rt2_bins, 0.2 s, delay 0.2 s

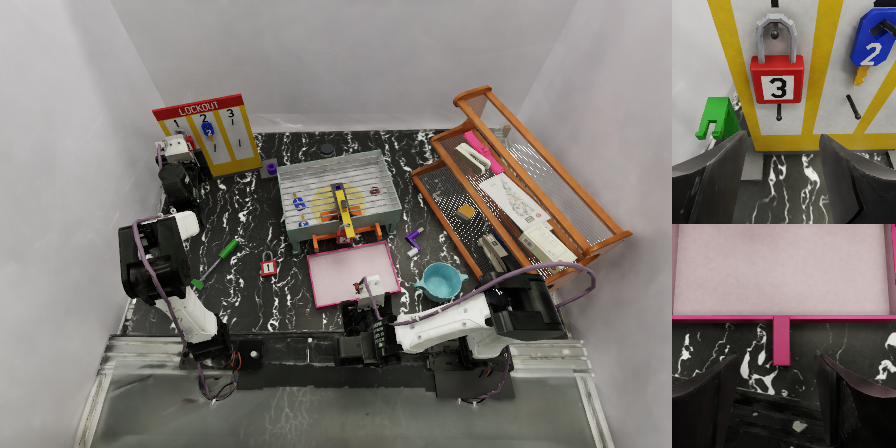R 100 -46 55, 82 17 -54, 20 -98 0, 62. L 487 430 176, 96 26 -7, 26 -97 0, 59. Camera -192 2 962, 51 2 -86, 1 -100 -2

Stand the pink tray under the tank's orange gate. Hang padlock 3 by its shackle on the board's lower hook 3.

0 130 127 121 128 128 129 153 137 132 130 128 128 128 86
